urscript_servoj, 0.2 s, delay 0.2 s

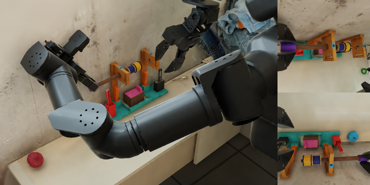R joints -111 -20 96 -114 -109 73 -29, 416 33 226, 45 15 -88, 89 -1 45, 50. L joints -57 61 -47 -84 18 12 -79, 518 264 189, 13 -61 -78, -99 -1 -16, 23. Camera -318 775 904, 60 -51 -61, -65 -76 0
servoj([-1.9460, -0.3419, 1.6793, -1.9941, -1.9022, 1.2753, -0.4986]) # right
rq_move(138) # right
servoj([-0.9919, 1.0609, -0.8251, -1.4644, 0.3169, 0.2055, -1.3767]) # left
rq_move(201) # left

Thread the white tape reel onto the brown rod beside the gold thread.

servoj([-1.9744, -0.4539, 1.7272, -2.1426, -2.0165, 1.2170, -0.5812]) # right
rq_move(127) # right
rq_move(250) # left
